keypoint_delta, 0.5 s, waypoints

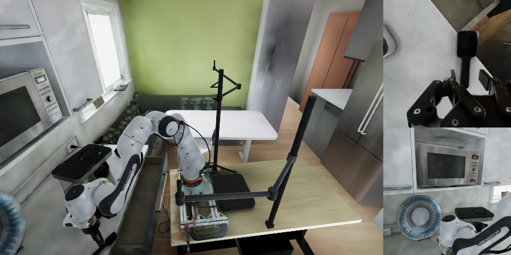R -444 904 485, 1 100 2, 73 1 -68, 49. Camera 976, 0 50 87, 100 0 0

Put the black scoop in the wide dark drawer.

R504555496502501493498500502
